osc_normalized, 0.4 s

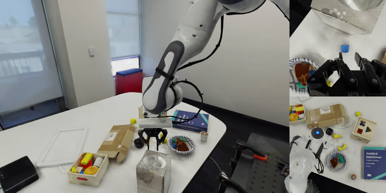R 533 20 90, -9 11 -99, 77 64 0, 38. Camera 153 509 597, 61 -71 -36, -76 -64 -3

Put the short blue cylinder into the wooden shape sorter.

[-0.023, 0.040, -0.282, -0.003, -0.002, -0.037, -0.15]
